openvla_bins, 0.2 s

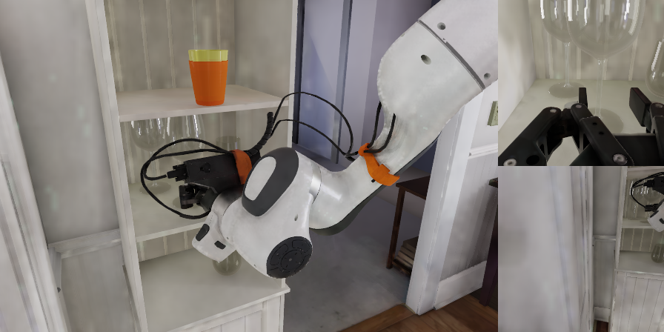R -108 33 753, -48 -26 84, 88 -18 45, 48. Camera 631, 0 -94 -35

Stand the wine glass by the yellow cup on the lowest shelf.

120 123 141 128 128 128 139
